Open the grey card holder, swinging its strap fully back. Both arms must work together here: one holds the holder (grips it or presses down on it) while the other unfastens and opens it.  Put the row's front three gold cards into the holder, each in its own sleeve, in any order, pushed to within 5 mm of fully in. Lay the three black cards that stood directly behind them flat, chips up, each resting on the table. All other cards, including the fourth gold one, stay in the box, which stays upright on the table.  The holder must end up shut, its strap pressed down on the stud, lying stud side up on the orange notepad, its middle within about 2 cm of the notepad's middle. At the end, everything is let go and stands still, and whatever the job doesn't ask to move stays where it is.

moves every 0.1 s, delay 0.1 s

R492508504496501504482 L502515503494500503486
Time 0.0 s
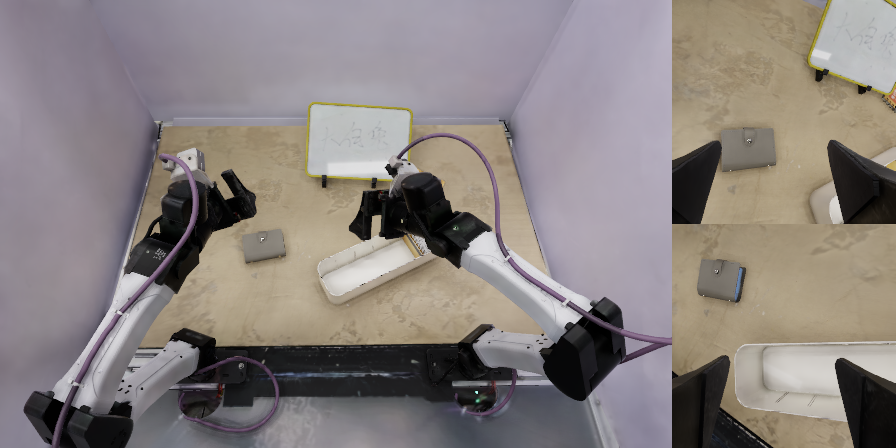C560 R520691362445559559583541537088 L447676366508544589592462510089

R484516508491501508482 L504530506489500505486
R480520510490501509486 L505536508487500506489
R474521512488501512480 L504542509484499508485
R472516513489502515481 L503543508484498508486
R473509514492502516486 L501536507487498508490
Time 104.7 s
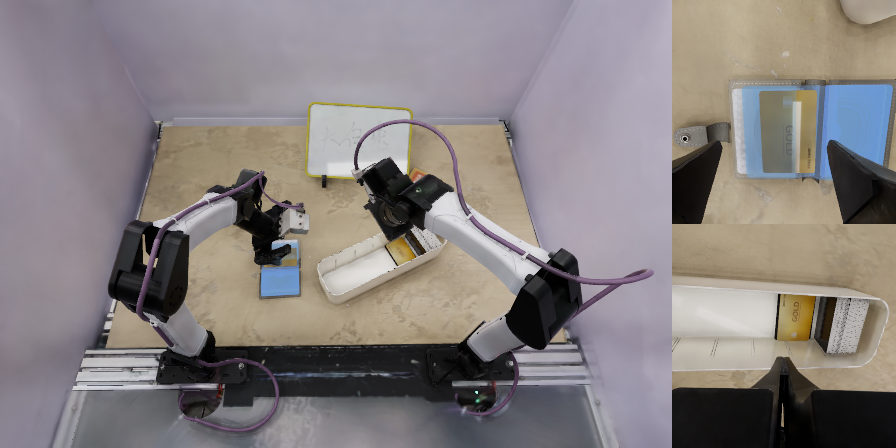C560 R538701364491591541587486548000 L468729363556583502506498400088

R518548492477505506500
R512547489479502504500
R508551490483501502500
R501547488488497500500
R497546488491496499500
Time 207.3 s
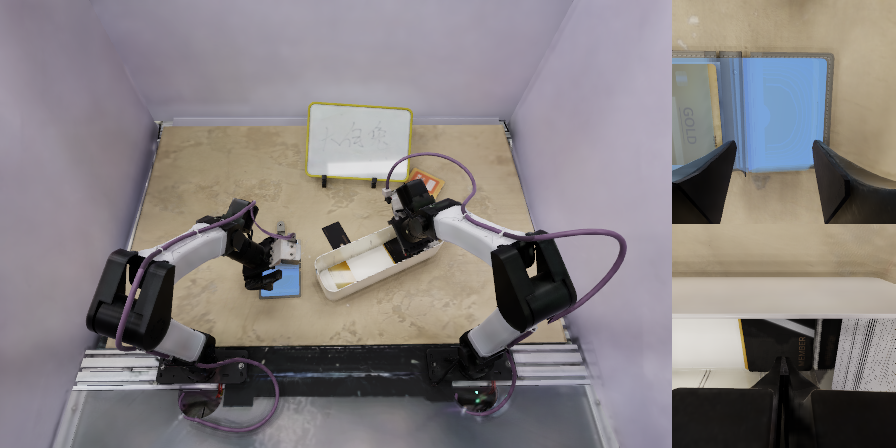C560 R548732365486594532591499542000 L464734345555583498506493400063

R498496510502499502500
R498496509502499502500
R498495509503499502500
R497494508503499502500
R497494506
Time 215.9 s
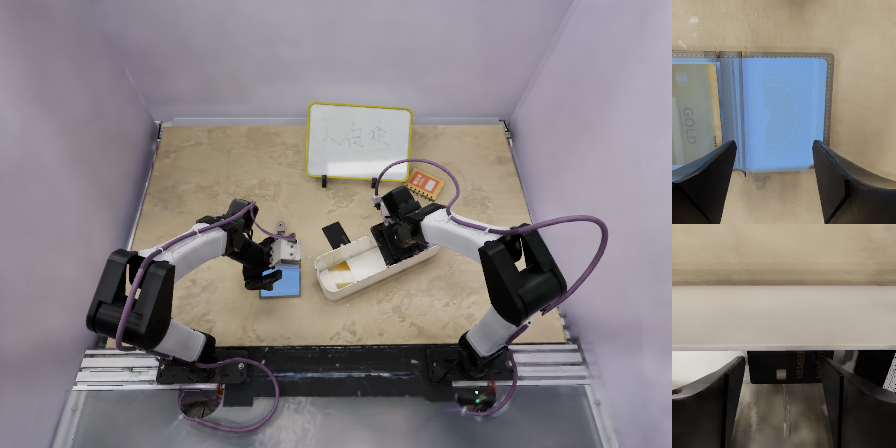C560 R543736363488595530591498542063 L464734345555583498506493400063

R493489511505500501500
R494489511505500500500
R493489511505500501500
R493489511505500501500
R493488511506500501500
R493488511506500501500
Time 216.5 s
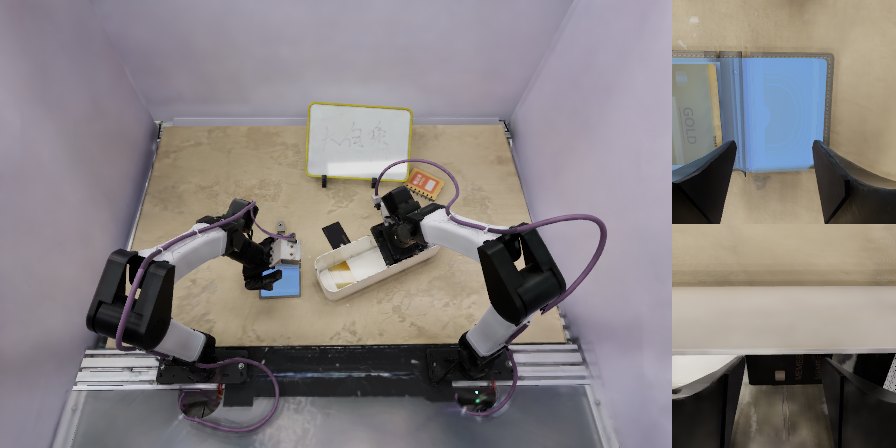C560 R543736363489595530591497542064 L464734345555583498506493400063

R493489510505500501500
R495490509504500502500
R497493506503500501500
R499496502
R500498500
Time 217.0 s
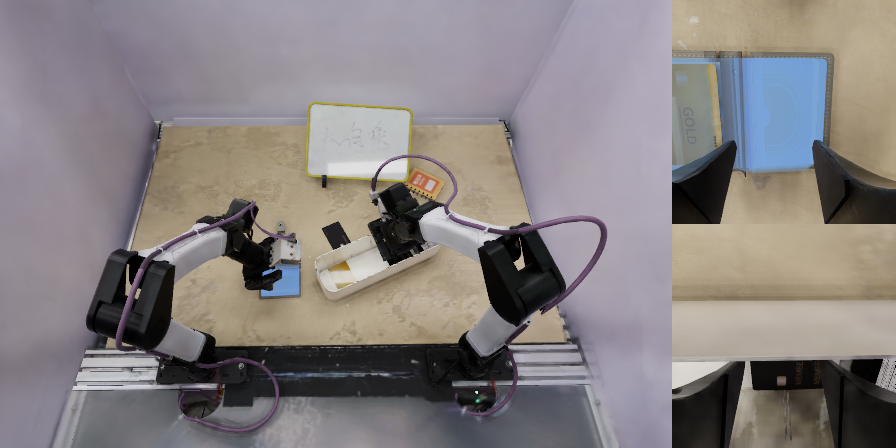C560 R541734366488593534591496542064 L464734345555583498506493400063

R500498499
R500498499
R500498499
hold
hold
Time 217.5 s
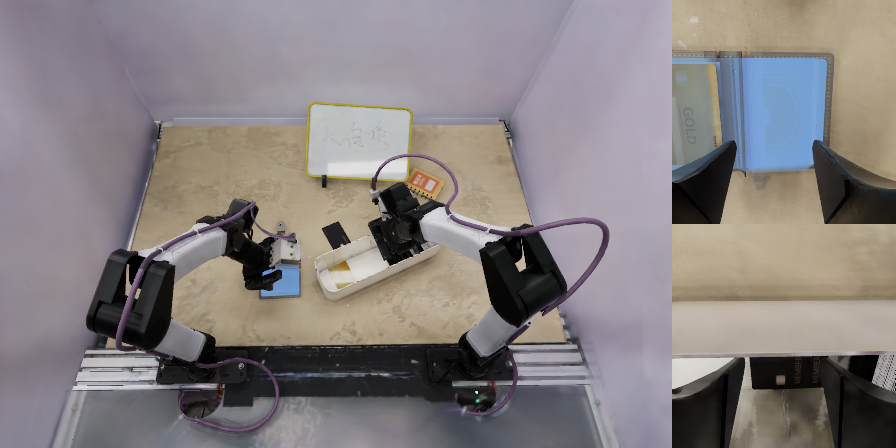C560 R541733366488593535591496542064 L464734345555583498506493400063

R500502498
R500502498
R501502498
R501502499
R501502499
R501502499
R501502499
R501502499
R501502499
R500503498499501501500
R500505497498501502500
R500507497
R500510497
R500512497
R500513497
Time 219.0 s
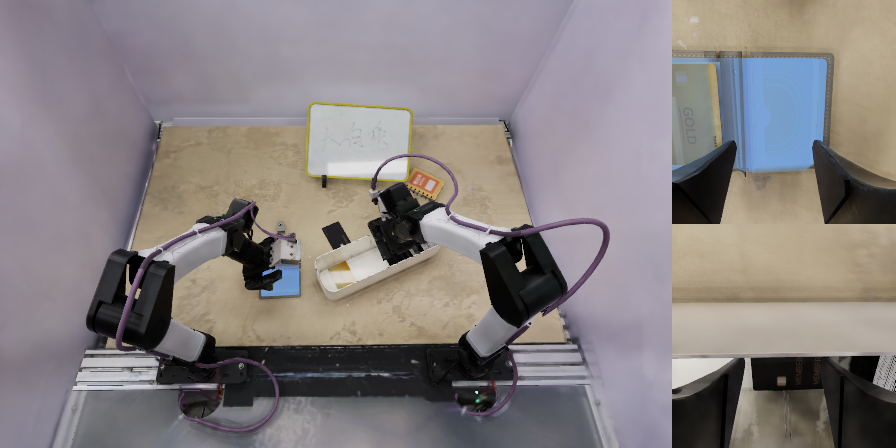C560 R541733366487592536591496542064 L464734345555583498506493400063

R501513497
R501514496
R501513495497500501500
R501512495497500500500
R501511495497500500500
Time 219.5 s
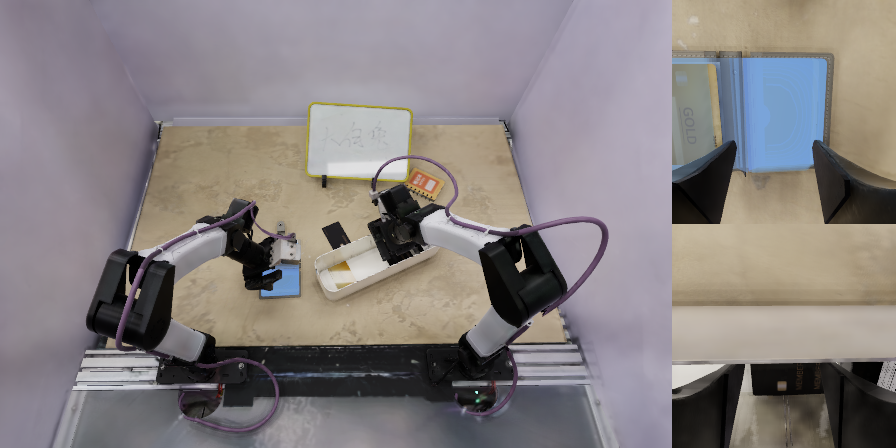C560 R540735366487592537591496542064 L464734345555583498506493400063

R501510496497500500500
R501510496496500500500
R501509496496500500500
R501506496
R500502497
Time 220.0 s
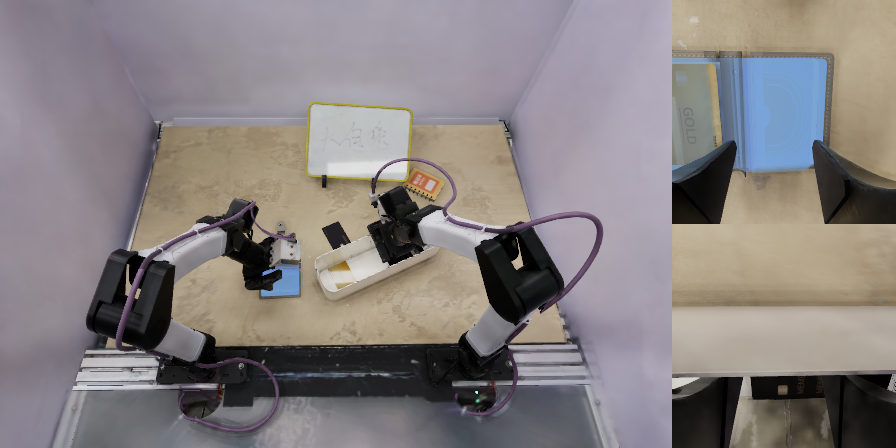C560 R541737366487593535590496542064 L464734345555583498506493400063

R500502497
R500502497
R500502497
R500502497499500501491
R500502498499500501491
R500502497499500500493
R499502497
R499502497
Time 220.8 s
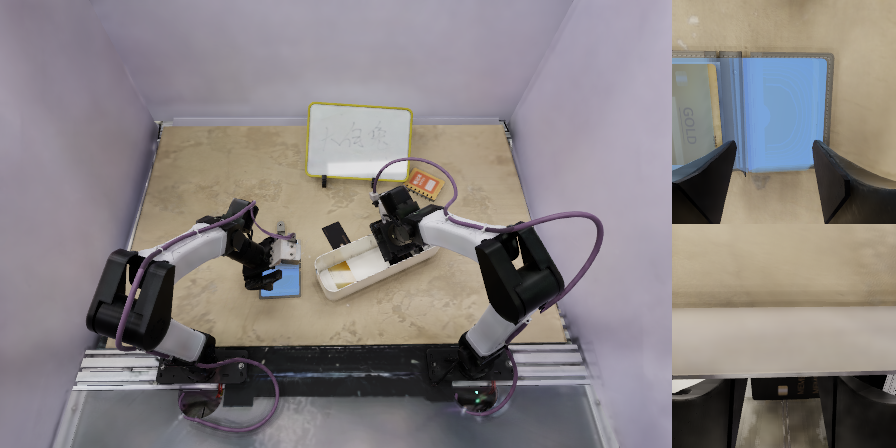C560 R541737366487593536591496542056 L464734345555583498506493400063

R499502497
R499502497499500501494
R499502497499500501494
R499502497499500501495
R499502497
R499502497
R499502497
R499502496499500501505
R499502496
